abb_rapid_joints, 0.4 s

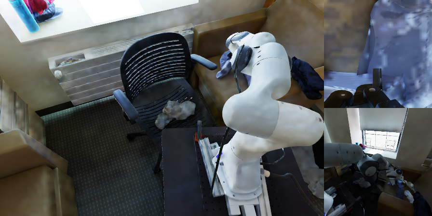R joints -20 91 2 -48 40 157 -26, 767 -236 96, 45 13 -88, 44 83 34, 59. Camera -266 313 1147, 54 -3 -84, -6 -100 0
MoveAbsJ [-19.6,90.7,2.4,-48.1,40.0,157.0,-25.5], vmax, fine, tool0;
g_MoveTo 59.5;

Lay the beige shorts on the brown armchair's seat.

MoveAbsJ [-24.7,63.9,7.7,-81.4,45.1,165.3,-35.1], vmax, fine, tool0;
g_MoveTo 87.6;
